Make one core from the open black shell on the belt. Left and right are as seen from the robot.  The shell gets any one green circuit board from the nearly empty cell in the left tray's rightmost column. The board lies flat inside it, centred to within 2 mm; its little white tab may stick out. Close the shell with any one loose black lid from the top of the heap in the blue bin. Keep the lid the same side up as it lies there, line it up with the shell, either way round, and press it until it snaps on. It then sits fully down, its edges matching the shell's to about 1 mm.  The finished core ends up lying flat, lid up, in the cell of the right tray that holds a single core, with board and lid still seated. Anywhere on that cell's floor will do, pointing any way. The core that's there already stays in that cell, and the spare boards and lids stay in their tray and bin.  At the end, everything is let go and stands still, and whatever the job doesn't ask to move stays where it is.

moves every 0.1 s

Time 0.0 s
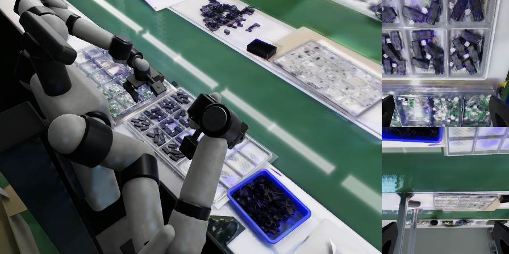C547 R526661388543581539434500575089e489659301 L458714476501600504426504433089e382626478

R501500500e500500500
R504503500e501500500 L502499499
R507505501500501502500e503501501 L501499499
R511505502501501503500e506501502
R515505503502501503500e507500503
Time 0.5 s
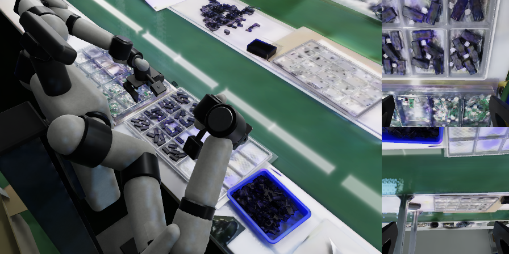C547 R529663389542582539435498576090e490659302 L458714476501600504426504433089e382626478

R518506504502501503500e509500504
R520509504501501504500e511500505
R521510505501501504500e512499506
R523511505501501504500e512499506
R523514506500501505500e513498507
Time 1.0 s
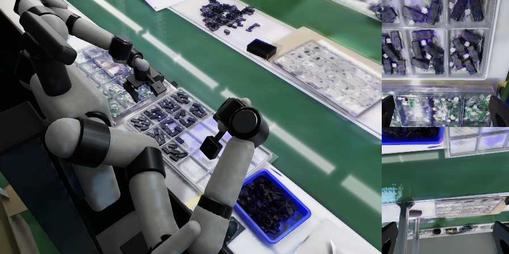C547 R539668391536585539437491577090e496659304 L458714476501600504426504433089e382626478

R523516507500501505500e514498507
R523517507500501505500e514497508
R521519507499500505500e514497508
R520521506498500505500e514496509
R518523507498500505500e514495509
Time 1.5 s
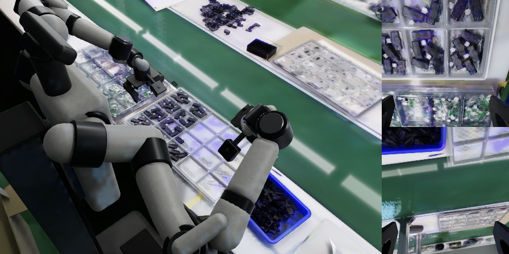C547 R549679395528589537439487578090e503657309 L458714476501600504426504433089e382626478

R516525506497499505500e514494509
R513527505496499505500e513493509
R510528504495498505500e513493509
R508529503495498505500e512492509
R505528501494497505500e511492509
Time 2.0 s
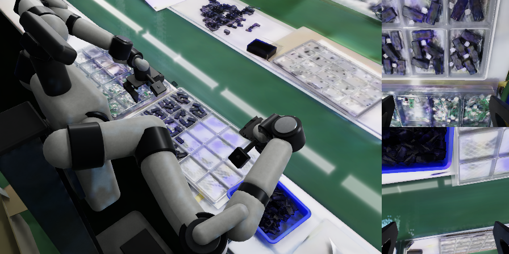C547 R554695397517594529438487578090e509654313 L458714476501600504426504433089e382626478

R502528499494497504500e510491508
R499527497493497504500e508491508
R497528495493497504500e508491508
R496527493493496504500e507491507
R494525491493496504500e506491507
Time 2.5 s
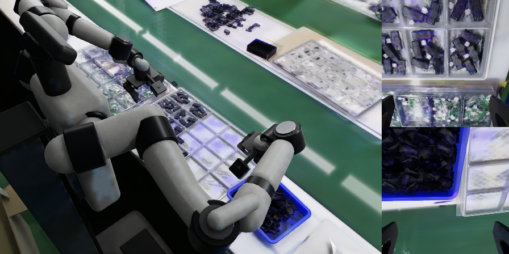C547 R552710395508598518435491575090e513650317 L458714476501600504426504433089e382626478

R493523490492496503500e505491506
R492521489492496502500e504491505
R492519488493496502500e503492504
R492517488494496503500e502493504
R492515488494496503500e502493503
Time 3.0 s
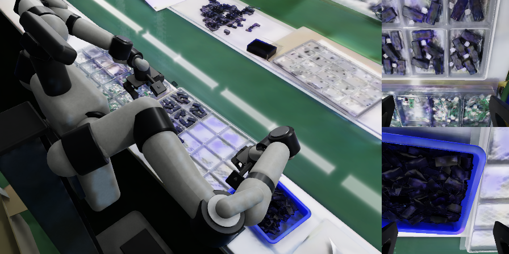C547 R548720389502600505430498571090e515646319 L458714476501600504426504433089e382626478

R493511490495497502500e501494502
R494508492497498501500e500496501
R496507493497498501500e500497500
R496507494e500499501
R498504497e500500500
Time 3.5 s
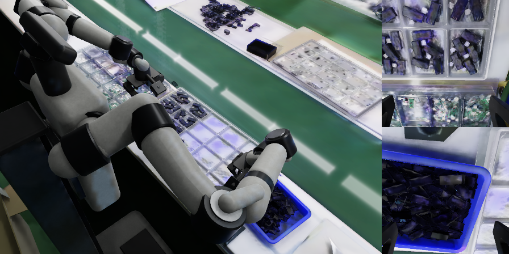C547 R546724386500600500428500569090e515644320 L458714476501600504426504433089e382626478

R499502499
R499502499
R499502498
R499502498
R499502499
R499502499
hold
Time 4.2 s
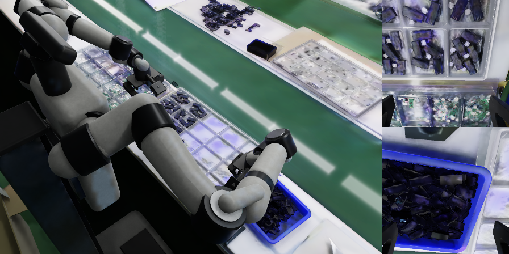C547 R546724386501600500428500569090e515644320 L458714476501600504426504433089e382626478

hold
hold
R499503500500500500460 L505504513500501500460
R498506499500500500460 L510508527499501500460
R496508500500499500470 L512511535499501501460
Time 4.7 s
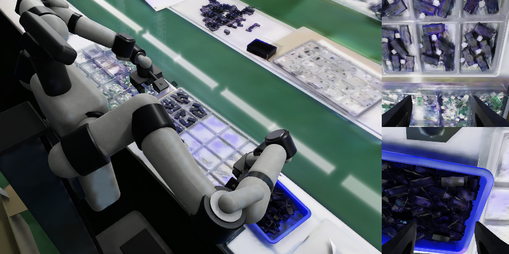C547 R546725385501600500427501569049e515644320 L461715483501600504426503433048e383627479

R497506500500500500491 L507507518499501501472
R497505502 L508508516499502500488
R497506502 L512509524
R497508501501499500500 L513511534500501500500
R497508501 L512512531499502501500
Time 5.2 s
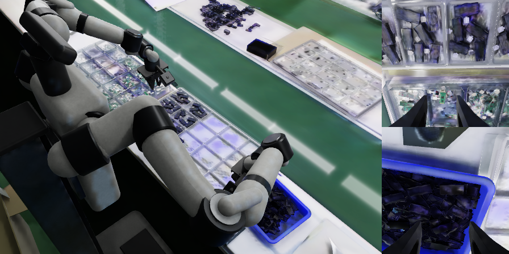C547 R545728384501600500427501568044e514646320 L465720497501600503424503435027e386631480

R497508501 L513512529
R495508502 L513512531499502501500
R497505502 L508508517
R498505503 L509508516
R499506502 L512509523498502500500
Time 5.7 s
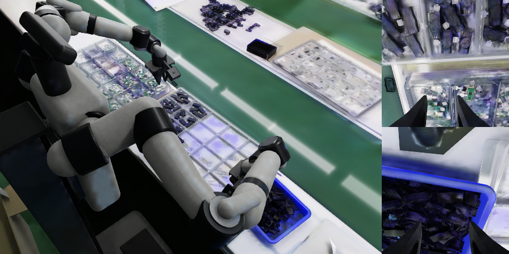C547 R543731384500600499426501568044e514648319 L470724510500600502422502437027e392637482

R498507502 L513511533
R498507502 L512512531499502501500
R499506503 L514514527499503501500
R499506503e501501502 L515514527
R499504503e501499502 L509509515
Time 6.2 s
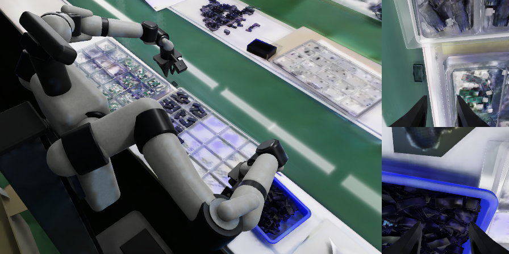C547 R542735384500600500426500567044e514650319 L475729527500600502421501438027e402644483

R498504502500499500500 L508511512498501500500
R503502502 L509513516498502500500
R502503502 L508515518
R499504501 L507513511498502501500
R500503501 L507509505
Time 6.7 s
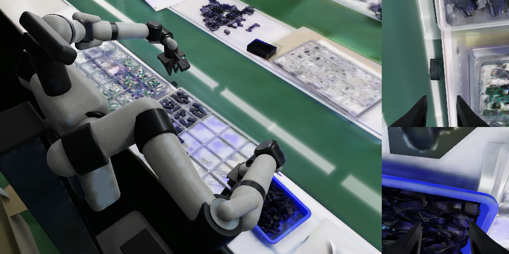C547 R542736385501600500426501567044e514651320 L479733535500600501420500440027e410650483

R500503501 L505509503
R499504500 L503510501
R499504500 L501511500
R499503501 L502509500
R500502501 L502507501
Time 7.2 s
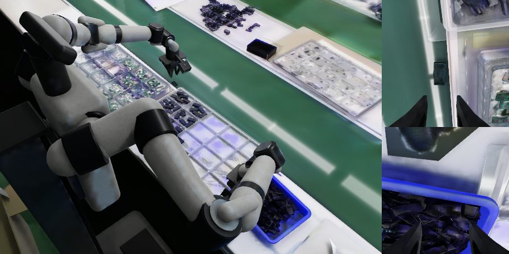C547 R542737385501600500426501567044e514651320 L479737536499600500420499440027e414652482

R500502501 L502507501
R500503501 L502507500
R500503501 L502507500
R500502501 L502505500
L502503500
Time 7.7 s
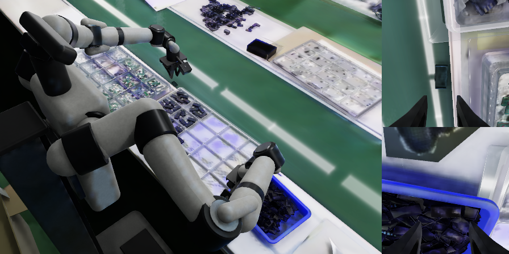C547 R542738384501600500425501567044e514652320 L480739537499600500420499440027e417654481

L501502500
hold
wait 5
R500503500
R500505500
R500507500
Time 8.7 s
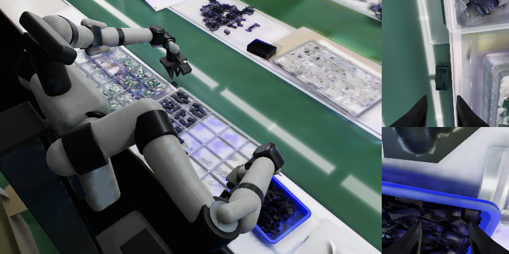C547 R542739385501600500426501567044e513653320 L480740537499600500420499441027e417654481

R500507500
R500506500
R499506500
R499506500
R500506500
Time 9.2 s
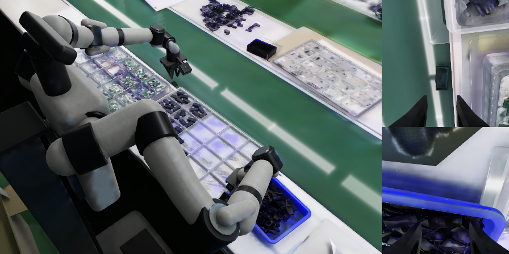C547 R542742385501600500426501567044e513656320 L480740537499600500420499441027e417654481

R500506500
R500506500
R499504499
R499503499
R499502499
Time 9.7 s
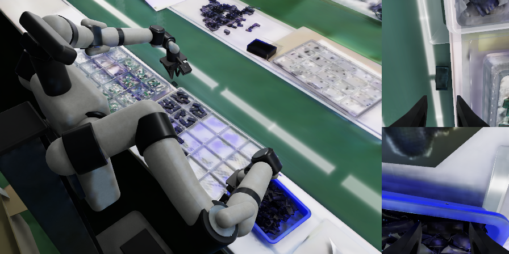C547 R542744385501600500426501567044e513658321 L480740537499600500420499441027e417654481

R499502499
R499503499
R499503499
R499504499e501497501
R500500500
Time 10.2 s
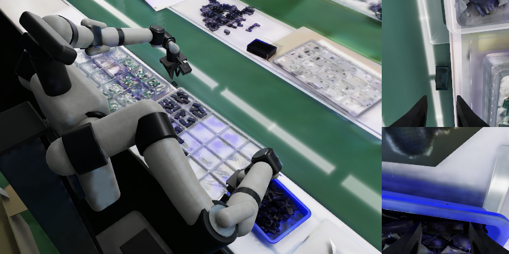C547 R542744385501600501426500567044e513658321 L480740537499600500420499441027e417654481

R500500500
hold
R498502500
R498501500
R498502500
R498502500501500501479
R498501500501500501479
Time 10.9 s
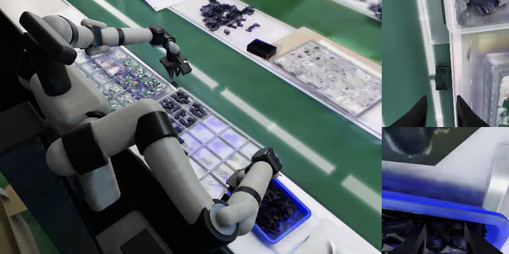C547 R542744385501600501426500567033e513657321 L480740537499600500420499441027e417654481

R500500499500500500489
R500500500500500500493
R499501500500500500493
R499501499500500500493
R499484500
R499469500
R502455499
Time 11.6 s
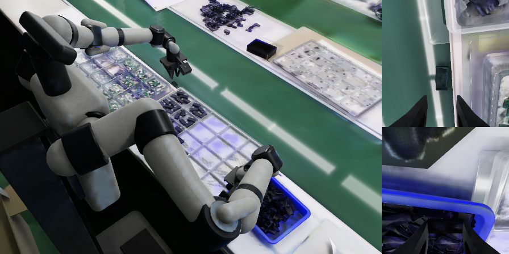C547 R540738385498600502426497567031e514652320 L480740537499600500420499441027e417654481

R507449500
R505468499
R504488499
hold
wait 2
L500502500
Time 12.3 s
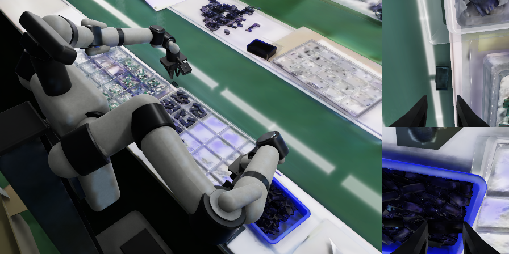C547 R542727385501600502426499567031e514642319 L480740537499600500420499441027e417654481

L500504501
L500506500
L500507499
L501507499
L501506500
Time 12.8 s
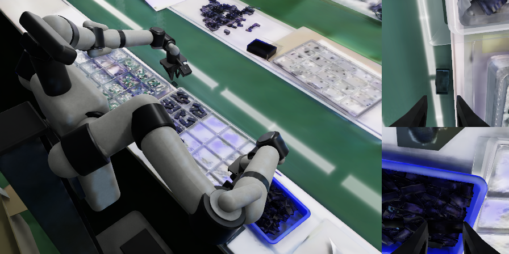C547 R542727385501600501426500567031e514642319 L480743538499600500420499440027e418656481

L501506500
L501506499
L500507499
L500507499
L500505500
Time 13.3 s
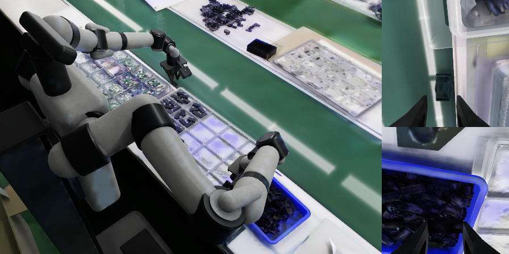C547 R542727385501600501426500567031e514642319 L480745538499600500420499440027e420657480

L501504499
L501505499
L501506499
L500507499
L500506499
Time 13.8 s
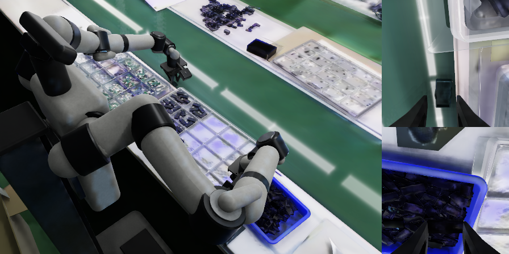C547 R542727385501600501426500567031e514642319 L480748538499600500420499440027e422658479

L501506499
L500506499
L501504499
L501503499
L500500500
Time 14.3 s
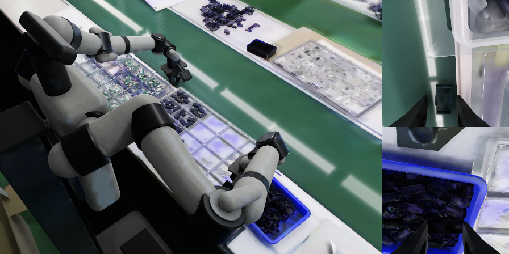C547 R542727385501600501426500567031e514642319 L480749538499600500420499440027e424659478

hold
hold
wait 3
L500500501500500500481
L500500500500500500481
L500500500500500500490
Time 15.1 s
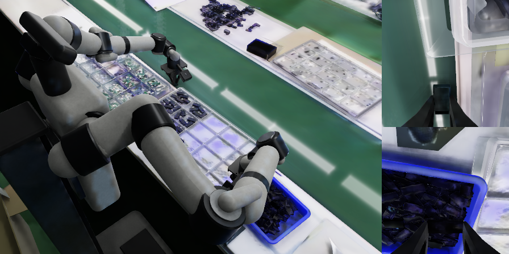C547 R542727385501600501426500567031e514642319 L480750538499600500420499441014e424659478

L500499501500500500494
L500500500500500500495
L500500500500500500495
hold
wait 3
L500477499
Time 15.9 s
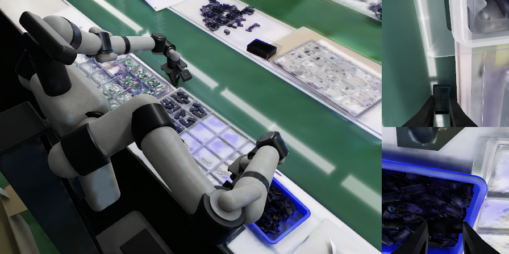C547 R542727385501600501426500567031e514642319 L480749537499600499419499441014e422658479

L501454498
L501449496
L499454496503497500490
L500477478
L501491468
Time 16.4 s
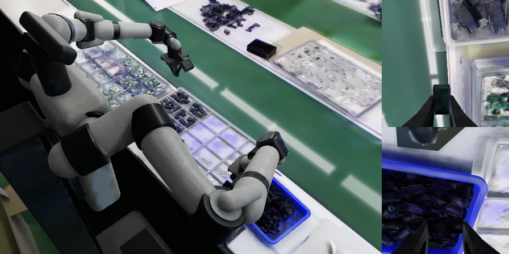C547 R542727385501600501426500567031e514642319 L482732530500600500420500440014e411648483

L505493466500499501490
L506494466500498500490
L506494469
L506497468501498500490
L504499476
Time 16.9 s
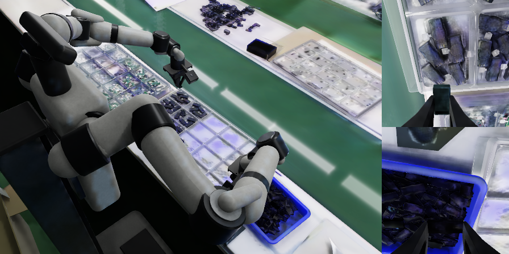C547 R542727385501600501426500567031e514642319 L486731511499600499421499438014e408647483

L506497476
L507496472500498500490
L508498463
L506498476
L508498474500500499490
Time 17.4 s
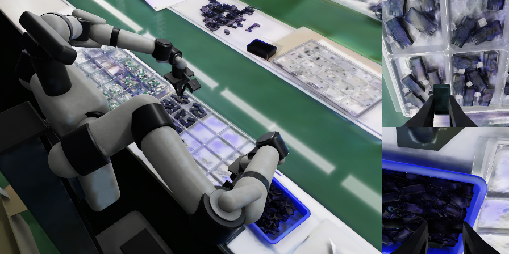C547 R542727385501600501426500567031e514642319 L488731499498600500423499436014e408647482

L509497470501498499490
L510498460
L510498470
L509497473
L508498470500498500490
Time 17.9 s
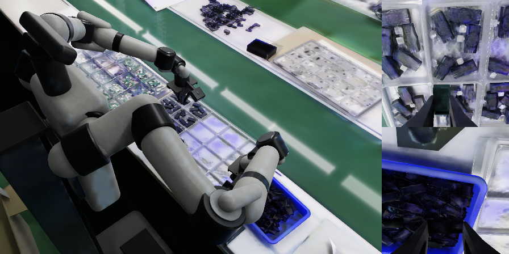C547 R542727385501600501426500567031e514642319 L491730485499600500425499434014e412648481

L510498461
L509498471
L508498472500500499490
L508498469
L509499461500499500490
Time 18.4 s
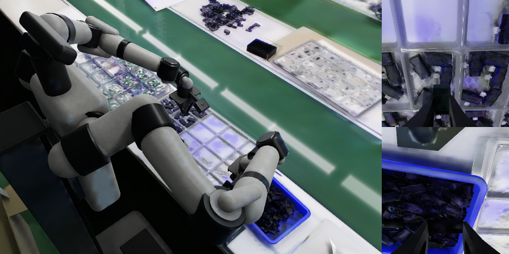C547 R542727385501600501426500567032e514642319 L495730470498600500426499432014e417651480

L510498469
L508499471
L507501468500499499490
L507502466
L508500468
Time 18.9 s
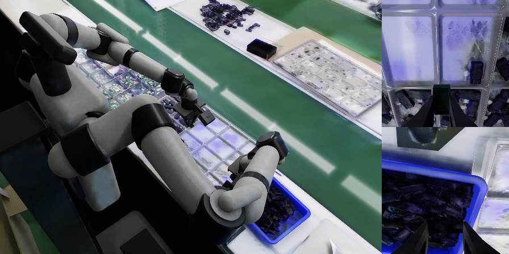C547 R542727385501600501426500567032e514642319 L499730455499600500427499432014e425655476

L505504478500500500490
L504506483
L503507484
L502506489
L501506494
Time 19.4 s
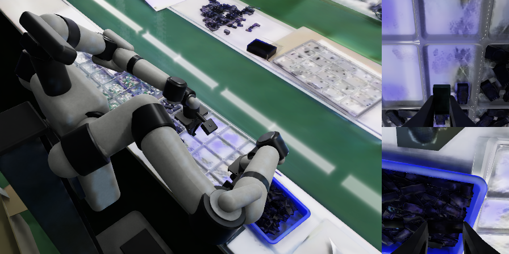C547 R542727385501600501426500567032e514642319 L501732447500600500427500432014e429658474

L500507497
L499508499
L500508499
L500507499
L500507498
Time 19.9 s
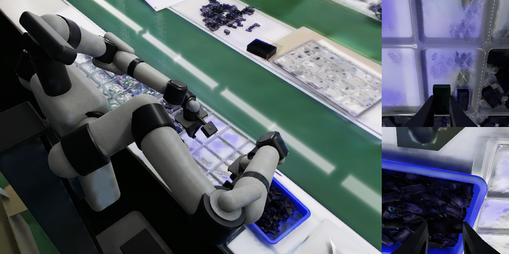C547 R542727385501600501426500567032e514642319 L501735447499600500428500431014e430660473

L500506498
L500504498e503498499
L501502498e503496500
hold
L503498500
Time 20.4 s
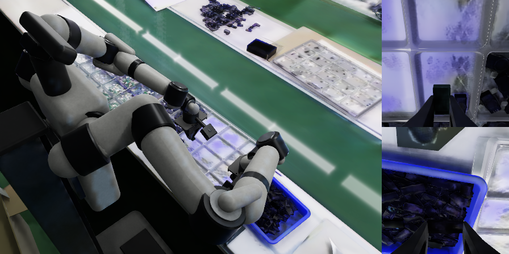C547 R542727385501600501426500567032e514642319 L500737447499600500428499431014e430660473

L502499501
hold
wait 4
L500502500
L499504499
L499506499
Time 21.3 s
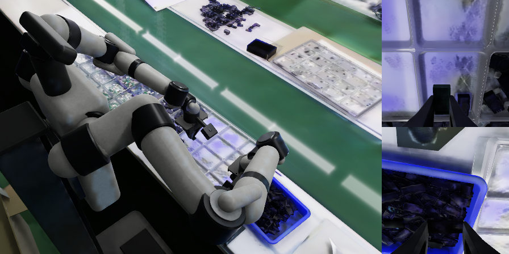C547 R542727385501600501426500567032e514642319 L501737447500600500427500431014e430660473

L499507499
L498508498
L498508498
L498508498
L498507499
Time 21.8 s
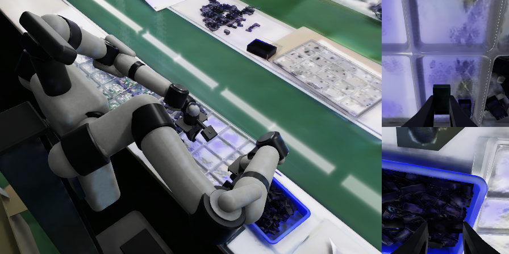C547 R542727385501600501426500567032e514642319 L501739447500600500427500431014e430662472

L498507499
L499507499
L499508499
L499508498
L499508499
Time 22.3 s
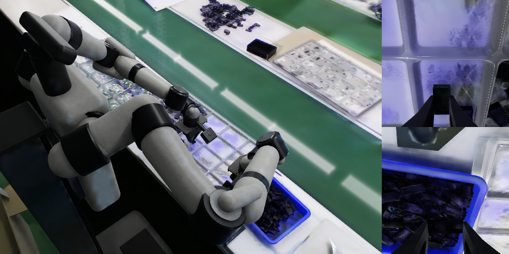C547 R542727385501600501426500567032e514642319 L500742447499600500427500431014e430663472

L499507498e502499499
L499506499e502498499
L498504498
L501501501
L501502500
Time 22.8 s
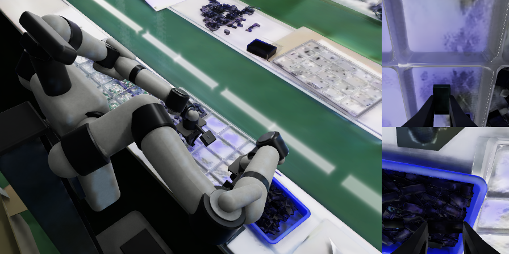C547 R542727385501600501426500567032e514642319 L500745446499600500427499431014e430664471

L501503501
L500503500
L500503500
L500503500
L500504500
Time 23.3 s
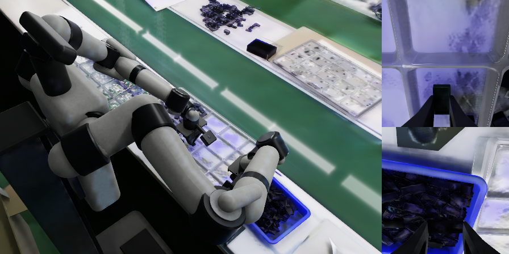C547 R542727385501600501426500567032e514642319 L500745447500600500427500432014e430664471

L499505499
L500500500
L500500500
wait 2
L499501500500500500514
L499501500500500500513
L499501500500500500511
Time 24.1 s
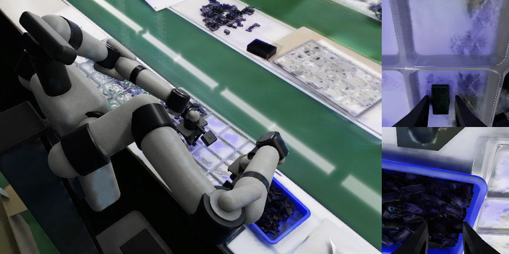C547 R542727385501600501426500567032e514642319 L501745447500600500427500432024e431663471

hold
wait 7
L499481501
L499463502
L495460510
L490471520500499499500
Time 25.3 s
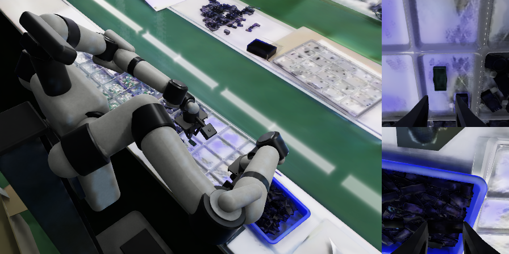C547 R542727385501600501426500567032e514642319 L500734447502600500426501433025e429657474

L480484528
L476491532499499500500
L476492533
L476494534499499500500
L477495533499499499500
